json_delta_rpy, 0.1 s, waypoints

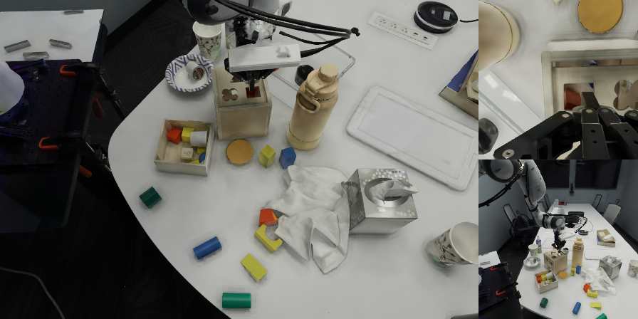R 593 23 162, 0 -3 -100, -100 -5 0, 0. Camera 538 -476 745, 2 45 -89, 100 -5 0

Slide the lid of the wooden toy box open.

{"arm": {"position": {"x": 5.4, "y": 6.9, "z": -1.0}, "rotation": {"roll": 1.8, "pitch": 0.4, "yaw": 1.1}}}
